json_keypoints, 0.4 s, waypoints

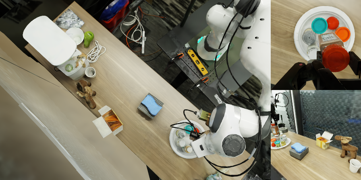R 470 325 225, -4 0 -100, -50 87 2, 43. Camera 677 96 1165, -12 -15 -98, -78 62 0
{"arm": {"points": [474.0, 324.7, 344.5, 485.3, 297.9, 223.9, 454.0, 352.7, 225.3]}}

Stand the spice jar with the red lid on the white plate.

{"arm": {"points": [486.2, 339.4, 324.7, 491.6, 329.8, 204.7, 478.9, 349.5, 204.8]}}
